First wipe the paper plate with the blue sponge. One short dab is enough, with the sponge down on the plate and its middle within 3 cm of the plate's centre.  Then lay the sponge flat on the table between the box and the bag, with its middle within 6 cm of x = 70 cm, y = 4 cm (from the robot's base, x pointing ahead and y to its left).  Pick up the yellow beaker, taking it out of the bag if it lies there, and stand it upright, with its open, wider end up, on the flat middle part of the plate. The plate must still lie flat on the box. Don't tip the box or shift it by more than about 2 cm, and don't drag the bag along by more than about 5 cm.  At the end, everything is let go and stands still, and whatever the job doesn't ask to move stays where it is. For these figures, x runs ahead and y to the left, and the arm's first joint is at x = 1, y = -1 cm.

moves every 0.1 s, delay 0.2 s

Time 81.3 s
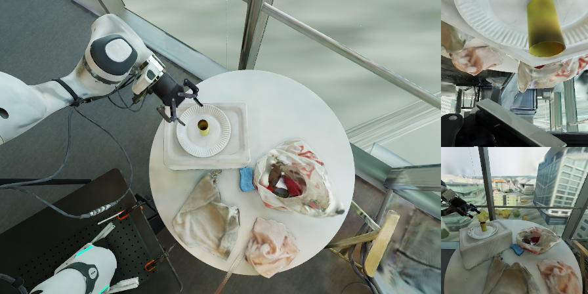C581 R478653298560560447564503577085e391562235

hold
hold
hold
hold
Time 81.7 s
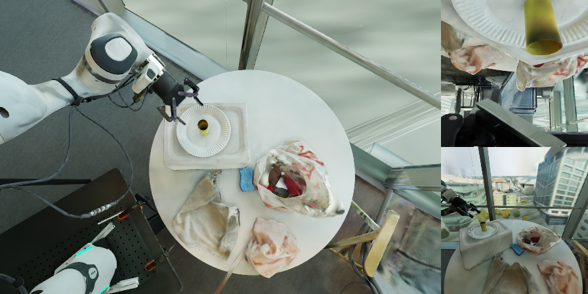C581 R478653298561560447564503577085e391562236

hold
hold
hold
hold
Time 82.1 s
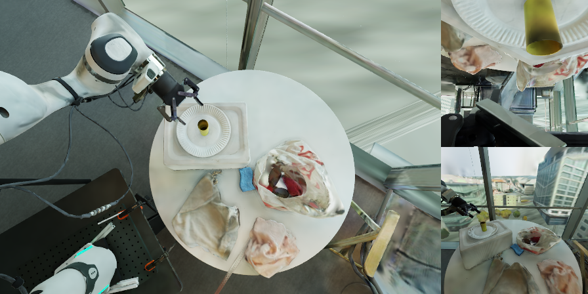C581 R478653298561560447564503577085e391562236

hold
hold
hold
hold
